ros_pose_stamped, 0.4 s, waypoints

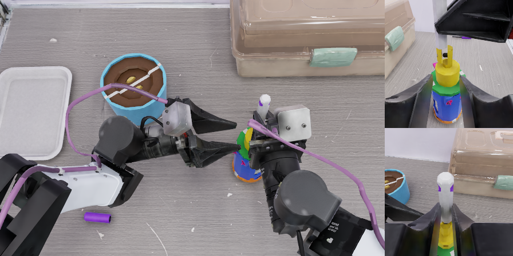R 307 -78 247, 99 15 -1, 15 -99 1, 16. L 300 -30 184, 14 -98 14, -99 -15 0, 39. Camera 0 8 856, 42 4 -90, 2 -100 -4
right_pose: {position: {x: 0.3067, y: -0.0784, z: 0.2468}, orientation: {x: -0.708, y: -0.055, z: -0.702, w: 0.050}}
right_gripper: {position: 0.0158}
left_pose: {position: {x: 0.2998, y: -0.0295, z: 0.1841}, orientation: {x: 0.495, y: -0.427, z: 0.572, w: 0.495}}
left_gripper: {position: 0.0386}

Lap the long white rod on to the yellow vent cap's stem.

right_pose: {position: {x: 0.2994, y: -0.0794, z: 0.2466}, orientation: {x: -0.708, y: -0.057, z: -0.702, w: 0.049}}
right_gripper: {position: 0.0006}
left_pose: {position: {x: 0.2999, y: -0.0295, z: 0.1838}, orientation: {x: 0.496, y: -0.427, z: 0.572, w: 0.495}}
left_gripper: {position: 0.0378}
